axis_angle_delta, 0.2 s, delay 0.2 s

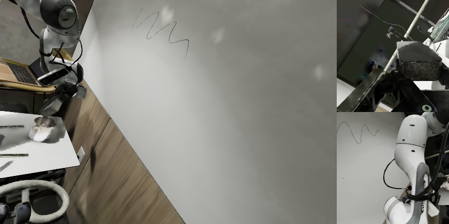R 368 139 156, -45 -89 7, -51 19 -84, 49. Camera 151 -461 509, 84 49 -25, 54 -65 54

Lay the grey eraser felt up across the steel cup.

position: -2.3 -5.3 0.9; rotation: 0.40 0.92 -0.01 50.2; gripper: 0.8
